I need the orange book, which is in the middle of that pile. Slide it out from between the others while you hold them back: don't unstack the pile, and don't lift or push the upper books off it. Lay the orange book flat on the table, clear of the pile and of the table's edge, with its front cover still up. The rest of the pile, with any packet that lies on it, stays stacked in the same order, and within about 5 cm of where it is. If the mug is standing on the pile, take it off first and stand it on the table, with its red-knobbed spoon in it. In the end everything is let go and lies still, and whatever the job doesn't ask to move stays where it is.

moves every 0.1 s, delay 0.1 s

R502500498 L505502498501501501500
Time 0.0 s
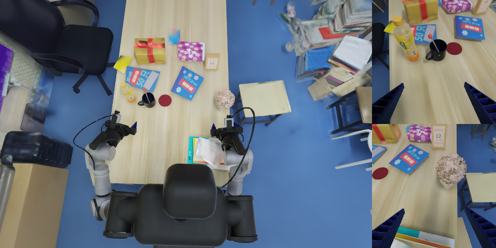C572 R551785344489559580599501513104e559779239 L419785348523559578596499472103e406771237

R504501496499499500500 L509505495502502502500
R509502491499497500489e530495491 L519511489504505503494
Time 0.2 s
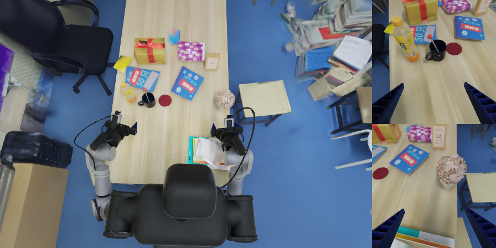C572 R551785344488559580599501514104e560779239 L421785348523558578596501471103e407772236

R513502487498496500489e540493486 L526514485506507505494
R511502491498498499494 L519511489503505503500
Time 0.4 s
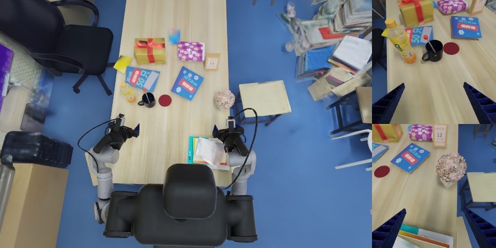C572 R553785342486560579599502516096e566778237 L425788346524556580594505468100e409773232

R510502492499498499488 L519510489504505503493
R511503488499497500489e524492485 L525512487507507505494
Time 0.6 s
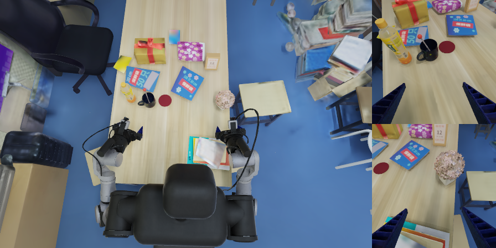C572 R555785340485561578598501518091e571776235 L429790344526554580593509464097e412774228

R514502488499498500494e526491485 L527516484505508504500
R513503488498497499489 L527515485506508505493
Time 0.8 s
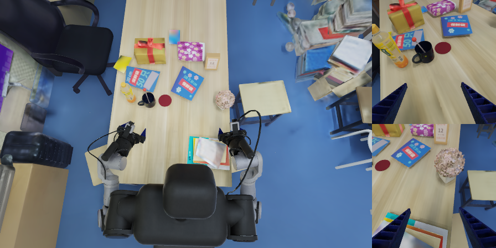C572 R558786338483561577598502520083e575775233 L434792341528551581590514460093e415774223

R512503488498496500489 L529515484507508506493
R511503489499497500494 L526514485505507504500e497493479
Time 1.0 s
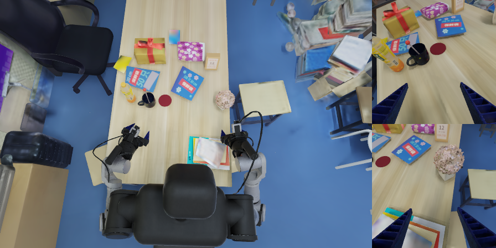C572 R560786335481562576597502523076e578774230 L440795338531548582587521455088e417774218

R512505489498497500488 L525513486506508504493e491491482
R512505488498496500489 L528516485507510506493
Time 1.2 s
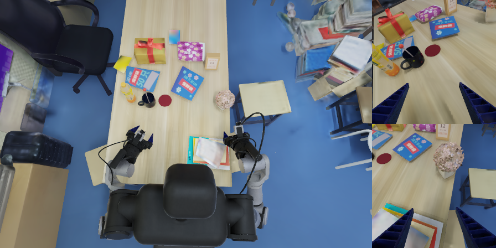C572 R562787333479563575597502526070e581773228 L445797336534545583584526452085e417773214

R512504491499498500494 L522515487505507505500
R511505490498498500489 L522514487506507505493
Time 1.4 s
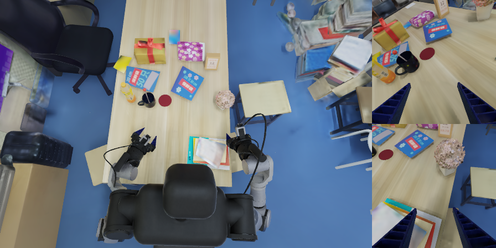C572 R564788331477564573596502529063e583771226 L451800333537542583579532448080e416771210

R511506488497496500489 L527515485508509506494
R509505491498498500494 L520513488504507504500e487493497
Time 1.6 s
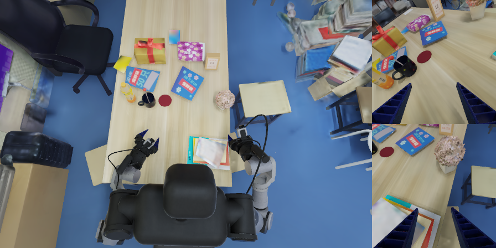C572 R566789329474565572595503531055e584770224 L456802331540539583575539446076e416770208

R509506491499498500489 L520512489505508505493e482492502
R510508488498495500489 L526513487509511508493
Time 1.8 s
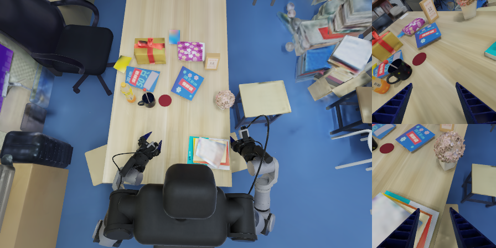C572 R568790327473566570594503533050e586769222 L460805329543537582570543444073e413769208

R513510487497495500484 L529517484509512508490
R511510488497496500489 L528515486509511507493
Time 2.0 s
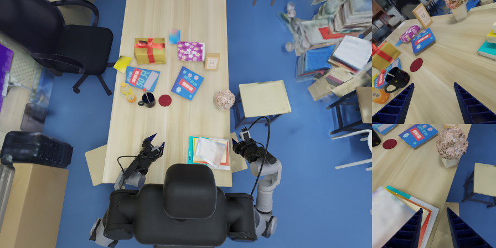C572 R570791325470567568593503537040e587768220 L465807326547534581562552441067e410768208

R510510488497496500484 L527514488510511508491
R509511488498495500488 L526513488510512508493e487499517
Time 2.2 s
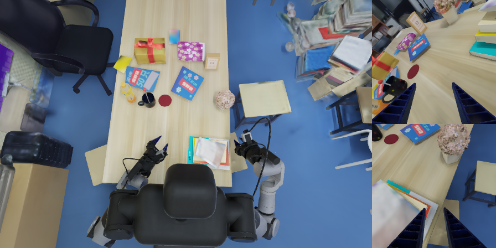C572 R571793322468568566591504541030e588767219 L471810324552531579554560441061e408767210

R508512489498496500484 L524512489509512508490e487499518
R507512489497496500489 L523512489510512508493
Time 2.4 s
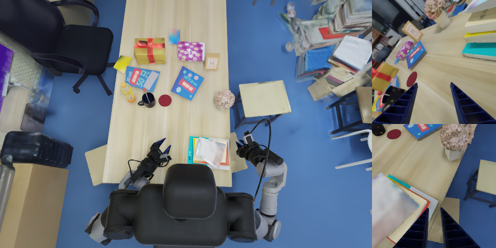C572 R573796320465569564590504544019e589765217 L476813322557529577545567441055e406767213

R506512490497495500491 L522511490510512508491
R506513490497495500495 L520511490509512508494
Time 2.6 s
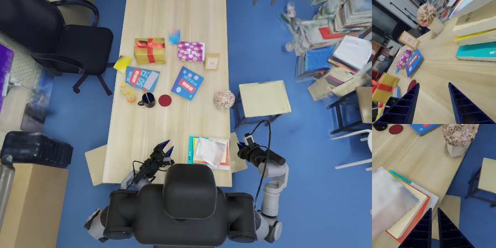C572 R574798318463570561588505548010e590765216 L481815320562527574536574443049e404767217

R504514490497495500500 L519509492510512508493
R503515491497496500500 L518509492510512508495
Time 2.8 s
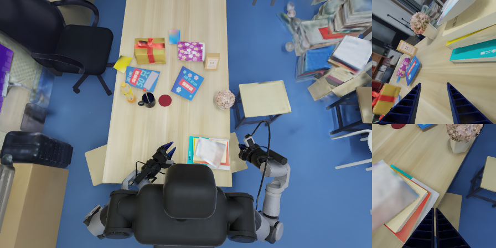C572 R575800316461571558586505551005e591764216 L485817318566526570526580446044e403768220

R501516491497495500496 L516508493510511508500
R500516491497495500500 L515508493510511508500e501503513
